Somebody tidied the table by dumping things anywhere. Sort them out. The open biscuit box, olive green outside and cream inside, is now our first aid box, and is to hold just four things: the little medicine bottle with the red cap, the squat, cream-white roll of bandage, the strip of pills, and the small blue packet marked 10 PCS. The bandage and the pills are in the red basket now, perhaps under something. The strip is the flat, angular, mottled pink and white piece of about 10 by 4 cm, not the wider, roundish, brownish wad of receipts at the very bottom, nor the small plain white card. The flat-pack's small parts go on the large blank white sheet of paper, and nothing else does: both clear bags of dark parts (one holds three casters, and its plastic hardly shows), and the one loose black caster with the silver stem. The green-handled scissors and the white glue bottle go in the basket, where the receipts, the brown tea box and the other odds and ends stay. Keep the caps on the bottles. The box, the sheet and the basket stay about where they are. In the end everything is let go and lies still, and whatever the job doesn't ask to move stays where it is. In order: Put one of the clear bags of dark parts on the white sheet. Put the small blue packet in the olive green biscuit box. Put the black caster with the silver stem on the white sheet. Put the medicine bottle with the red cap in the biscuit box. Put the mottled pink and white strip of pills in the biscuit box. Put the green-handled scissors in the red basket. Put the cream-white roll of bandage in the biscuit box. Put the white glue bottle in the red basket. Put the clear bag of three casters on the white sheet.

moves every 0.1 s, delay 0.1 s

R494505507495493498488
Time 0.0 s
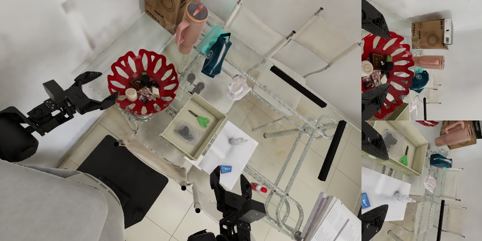C575 R573660239529559576594499465093e495650151 L460660321568528568571498429092e362634210

R487510515490486497488
R479518523485478496490
R475521528482472494495
R473522530480470493500
R474522531479470493500
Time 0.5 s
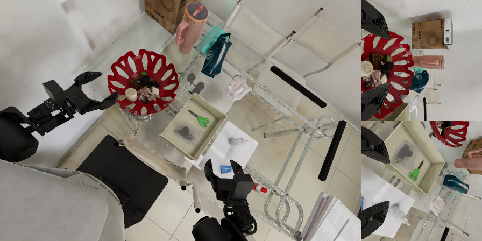C575 R564667249509574566599488501081e518643146 L460660321568528568571498429092e362634210

R474522532479469493500
R475522531479469492500
R475521531480470492500
R477520532480470492500
R480518530481471492500
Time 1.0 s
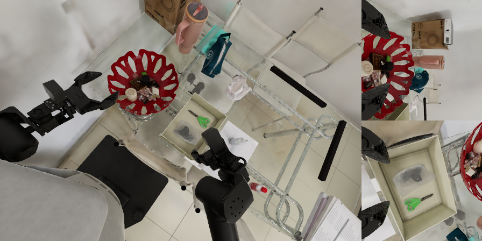C575 R549679264490594533581488558081e551627166 L460660321568528568571498429092e362634210

R482516528482473492500
R487513522487480494500
R491509517491486496500
R497505508495494498500
R500501504e502494508
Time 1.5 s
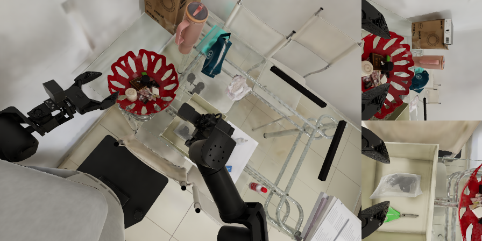C575 R541686275491599505553500585081e557620191 L460660321568528568571498429092e362634210

R502500500e503495503
R503499500
hold
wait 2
R500513501500501499500
R499527501500503499500
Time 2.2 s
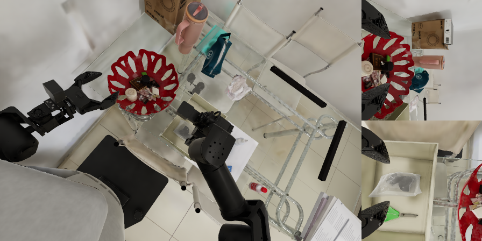C575 R542687276492600505553500585081e557619193 L460660321568528568571498429092e362634210

R496540498499504501500
R496544498498504501500
R497537498498503501500
R497530498
R498525498
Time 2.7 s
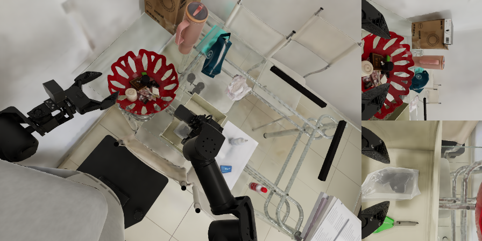C575 R541704276493600505557500582081e552626194 L460660321568528568571498429092e362634210

R498522499
R498512500
R499504499
hold
hold
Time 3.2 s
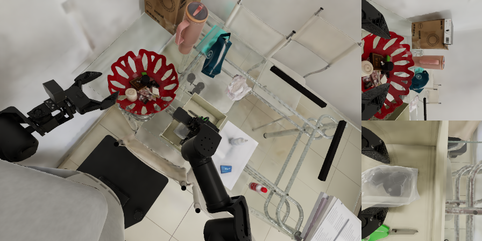C575 R541711276493600504558501582081e550629194 L460660321568528568571498429092e362634210

R499501500500500500460
R498501500500500500460
R498501500500500500460
R498501499500500500460
R498501499500500500460
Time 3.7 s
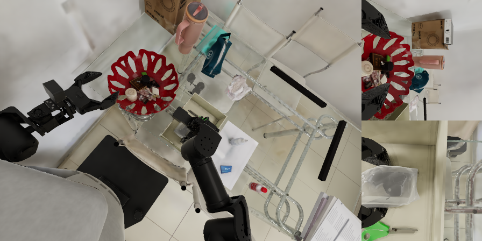C575 R541711276493600505558500582061e550629194 L460660321568528568571498429092e362634210

R498501499500500501460
R498501499
hold
hold
R500486499
R500471499
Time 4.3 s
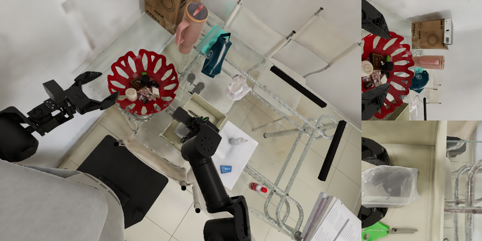C575 R540711276492600504558501582061e550628194 L460660321568528568571498429092e362634210

R503449504
R505436506
R510432503502494498490
R514433498502488498490
R526449487502477498490
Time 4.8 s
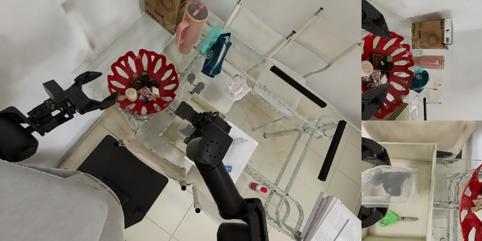C575 R540685274491600502553503585061e557618192 L460660321568528568571498429092e362634210

R535463481502467499490
R542479474500466499490e519463463
R543488476501467498490e514467471
R543494474501467498490
R541497474500467499490
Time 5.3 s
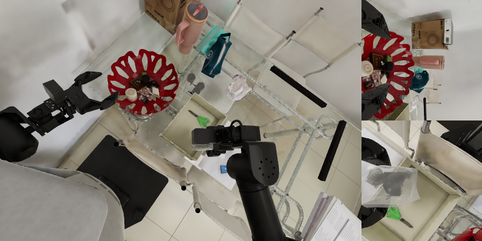C575 R555673262491600498492501600061e566603178 L460660321568528568571498429092e362634210

R541503474500466499490
R542509474500466498490
R537529477499472498490
R530545483499478499490
R514556491499488500490
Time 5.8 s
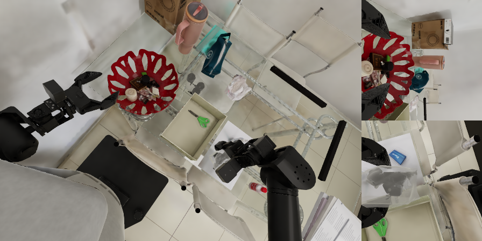C575 R573682249495600493436502577061e567601178 L460660321568528568571498429092e362634210

R506560497
R500551499
R501539499
R503527501
R502521500
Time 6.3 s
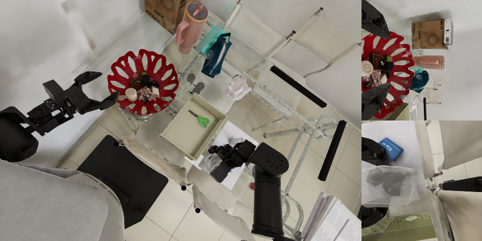C575 R575708247496600492431503572061e563609185 L460660321568528568571498429092e362634210

R502510501
R502502501
R503498502
R503498502
R503498502
R503498502
R503498502
R502499501
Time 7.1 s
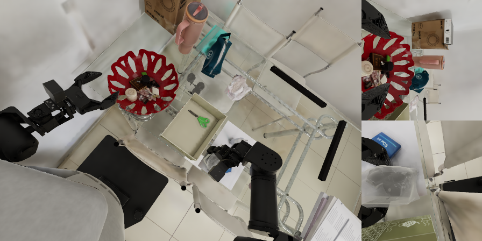C575 R575712247496600492431503573061e562611187 L460660321568528568571498429092e362634210

R500499501
hold
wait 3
R500499500500500500514
R500499500500500500514
R500499500500500500511
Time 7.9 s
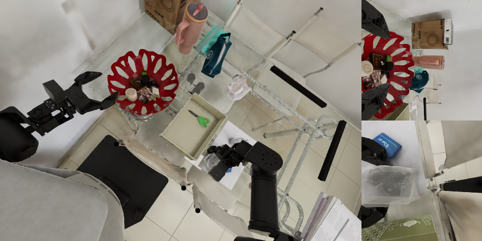C575 R575712247496600492431503573065e563611187 L460660321568528568571498429092e362634210

R500498500500500500505
R501484501
R501471501
R503453503
R503441503
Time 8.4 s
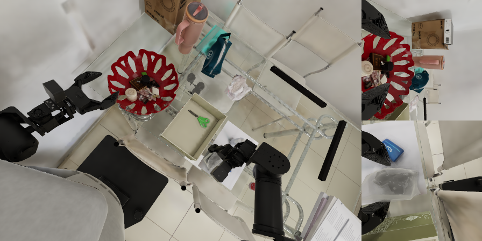C575 R575703247495600492432503573073e564608184 L460660321568528568571498429092e362634210

R513440496502512500500
R521445487502523500500
R528464474500530500500
R529480474501534500500
R527502470500534500500
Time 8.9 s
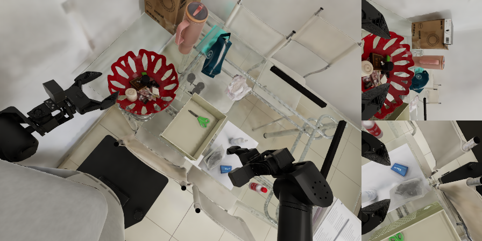C575 R585678241493600496463501593073e567597170 L460660321568528568571498429092e362634210

R524516472501531501500
R511525483500516501500
R502527492499504501500
R497518498
R499507497e498507500
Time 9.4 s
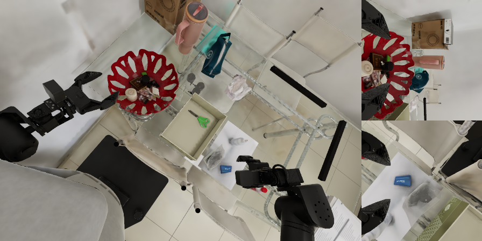C575 R593685233491600500496499600073e566596160 L460660321568528568571498429092e362634210

R500502499e498506499
R499502499
R500502498
R500502498
hold
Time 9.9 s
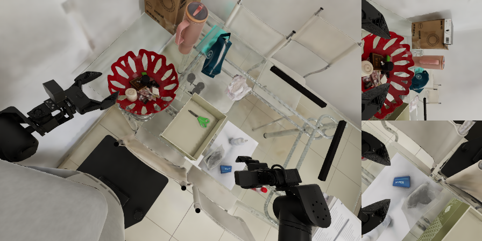C575 R592686233491600500496500600073e566598161 L460660321568528568571498429092e362634210

hold
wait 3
R500513500500500500479
R500527500500500500479
R497539499499500500484
R497544498499500500495
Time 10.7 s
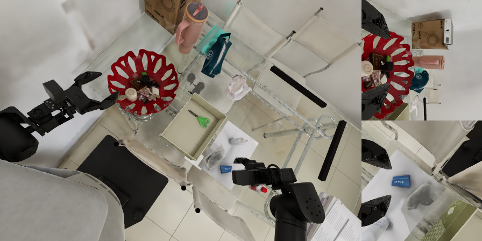C575 R593693233492600500496499600056e565600162 L460660321568528568571498429092e362634210

R496538498
R497530497
R498523499
R498522498
R499513498
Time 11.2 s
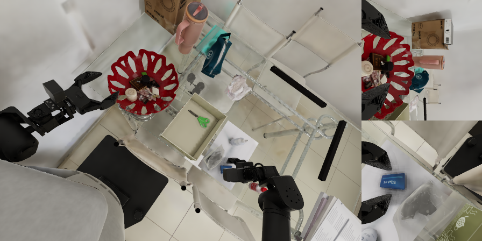C575 R592709233492600500496500600053e564606167 L460660321568528568571498429092e362634210

R499504498
hold
hold
R499500500500500500460
R499500500500500500460
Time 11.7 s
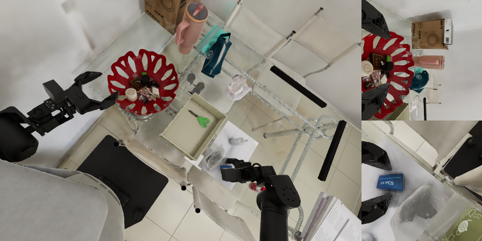C575 R592711233492600499496500600048e564608168 L460660321568528568571498429092e362634210

R499500500500500500460
R499500500500500500468
R499501500500500500468
R499501500500500500468
hold
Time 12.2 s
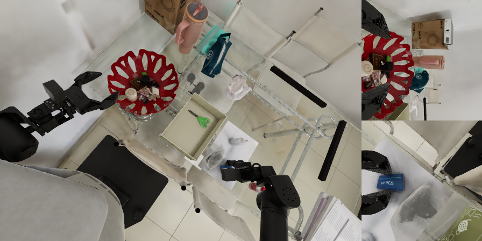C575 R592711233492600500496500600034e564607167 L460660321568528568571498429092e362634210

R500484500
R500467500
R503445503
R503433505
R496431511502502499490
R488433517501504500490
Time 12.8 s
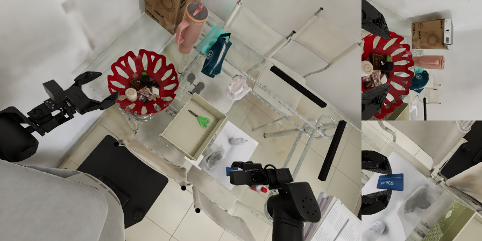C575 R591690232491600498497501600034e565599161 L460660321568528568571498429092e362634210

R468453530501507500490
R456470541501511499490
R444487544500511501490
R444494546501511501490e500524530
R444499545500511501490e498527537
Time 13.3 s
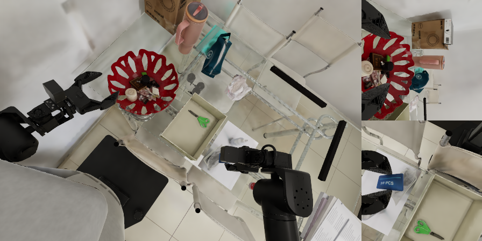C575 R572673248491600499518502598034e566598164 L460660321568528568571498429092e362634210

R442501545500512502490
R449518540500511501490
R455534535500509500490
R472554518499505501490
R487565506
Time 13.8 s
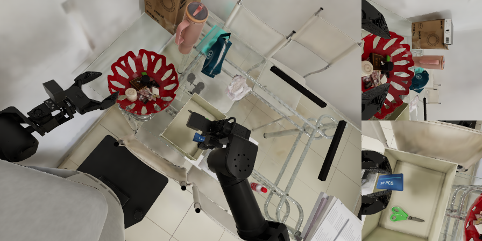C575 R548682268490599502537502593034e562612184 L460660321568528568571498429092e362634210

R499560497
R498550497
R501535499
R501527498
R501513500
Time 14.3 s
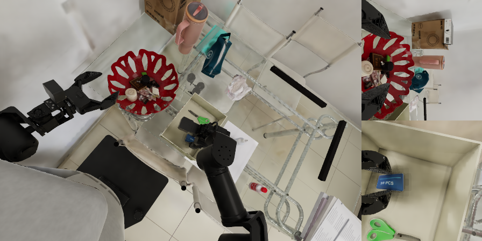C575 R546707269489599501538503592034e557621186 L460660321568528568571498429092e362634210

R500504499
R501500501
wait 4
R501499501500500500518 L492487500504498497500
R501498501500500500518 L483475500507497494500
R501498501500500500515 L476470499509496492500e478475491
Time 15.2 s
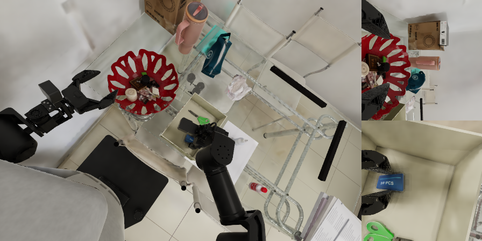C575 R546710268489599501538504592040e556622187 L458656321568522570572498430092e361632208

R500497501500500500507 L473467500510495492500e475473496
R501483500 L474470498510496493500
R502468501 L473467499510496492500
R503448505 L472467499510495491500e486482499
R501435505 L472466500511495491500e482483506
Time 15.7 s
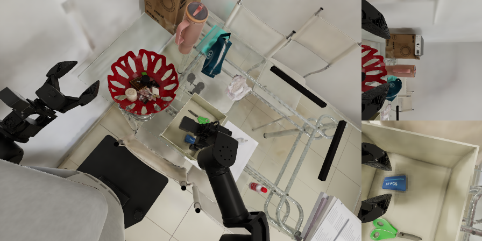C575 R546701268489599499538505592051e558620187 L445636322563496577577499436092e354622203

R490437521505501502500 L476469498510497492500
R479446534507502504500 L475468500510496492500
R464466544508501507500 L478473500508496494500e489492508
R458481551509502508500 L482479500506496495500e483491515
R455492551509503509500 L494490499503499498500
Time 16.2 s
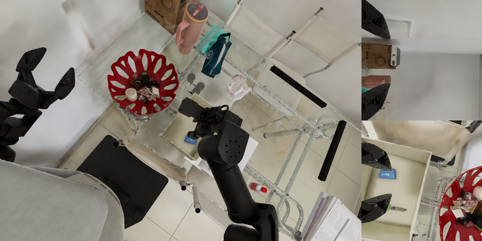C575 R536677283482598509541499591051e558616195 L432618321555472579582498442092e349617205

R455494552509502509500
R455496551508502509500e477511533 Le488495514
R455496550508503509500 Le485494517
R456495551508503509500 L503502498
R456496551508503509500
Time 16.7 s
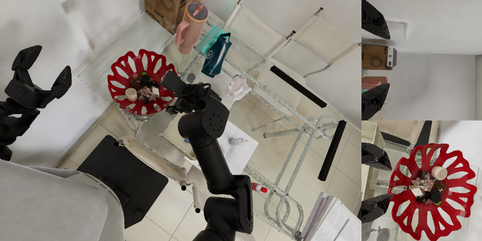C575 R513674310468591526546491588051e546622212 L431617321554471579582498443092e344614210

R457497548508503509500
R458497546508503509500 Le491496512
R469498535505502507500 Le490496513
R478499524503501505500
R491499512502501502500
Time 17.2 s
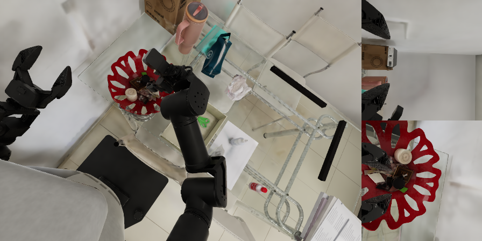C575 R493672332458582539551486585051e532626225 L431617321554471579582498443092e342613212

R497499503e502496502
Re505496500
R502500499
hold
hold
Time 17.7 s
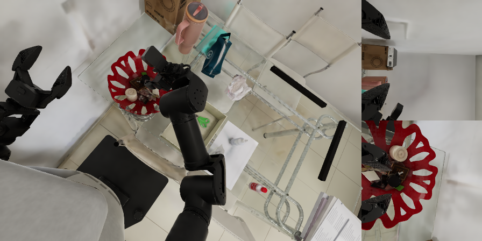C575 R492672334457581540552486584051e531625226 L431617321554471579582498443092e342613213

hold
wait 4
R497512504500502500512
R494525507500504500512
R490540507499504501509
R489546508499504501500
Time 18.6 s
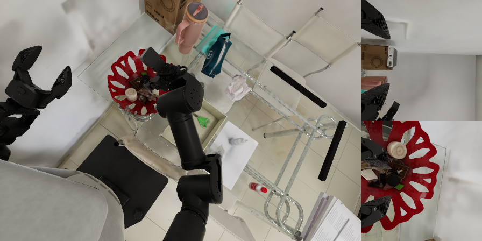C575 R491678337458580543555485582061e529626226 L431617321554471579582498443092e342613213

R491540506e488501506
R492532504e493496507
R498524505
R497521504
R498512502
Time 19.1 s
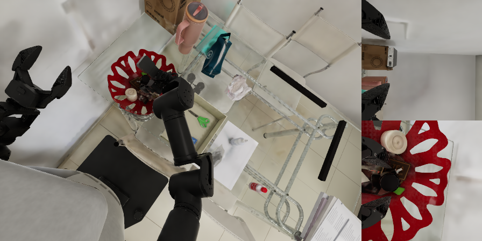C575 R487694340459580543557485581062e523628229 L431617321554471579582498443092e342613213

R499506499
hold
hold
R499501500499500500460
R499501500499500500460
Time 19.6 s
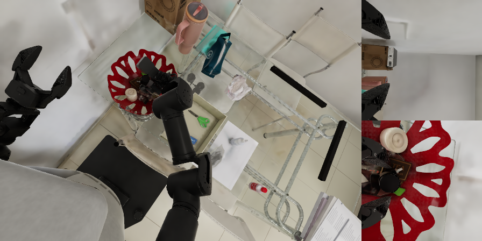C575 R486697340459580543557486581058e522628229 L431617321554471579582498443092e342613213

R500500501500500500460
R500500501500500500460
R501500500500500500460
R501499500500500500460
hold
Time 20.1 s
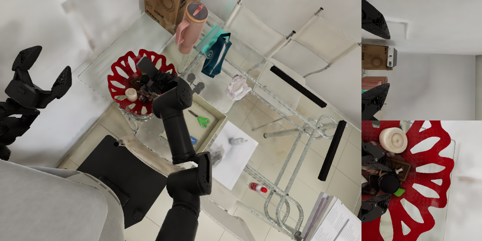C575 R486697340459581543557486581050e522627230 L431617321554471579582498443092e342613213

hold
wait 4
R500485500
R500469500
R501447501
R503436499
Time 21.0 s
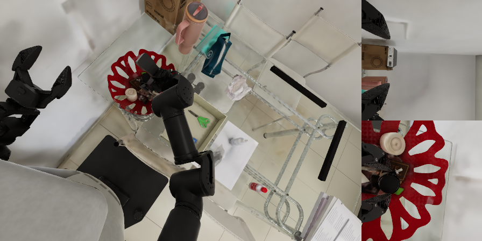C575 R487689339459581542557487581050e525626229 L431617321554471579582498443092e342613213

R517441486
R529452472e542486479
R543476461500501499490e545493466
R547489457
R544499452
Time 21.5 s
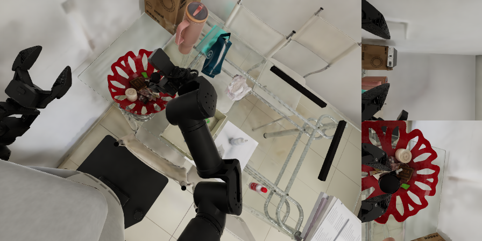C575 R500667327460581543557486581050e542620219 L431617321554471579582498443092e342613213

R546501451
R546501452499501500490
R546501452
R545500452
R547501451
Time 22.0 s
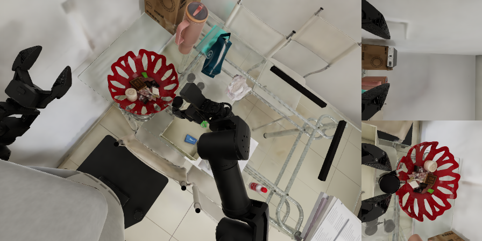C575 R524667302460582542557487581050e556619193 L431617321554471579582498443092e342613213

R547501451499501499490
R547501451e506489450
R547501452499501500490e503487452
R548502451
R550503450498502500490
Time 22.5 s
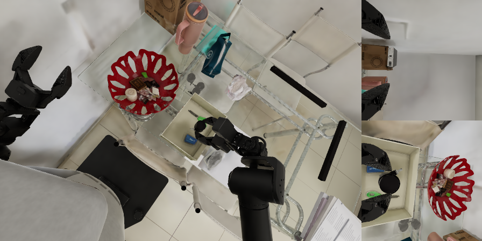C575 R547666277460582542557487581049e561612166 L431617321554471579582498443092e342613213

R551503450498502499490
R550503451498502499490
R550503450498503499490
R549503449498502500490
R550503449e497481483
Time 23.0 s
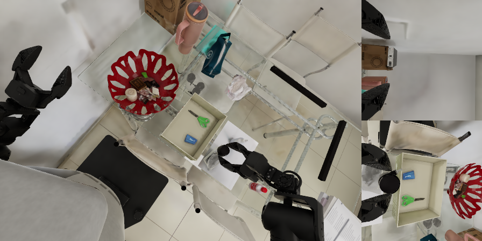C575 R571666253461583541558487581049e562598149 L431617321554471579582498443092e342613213

R550508450498502500490
R549512451498503499490
R539532460498503499490
R530549469
R512564483
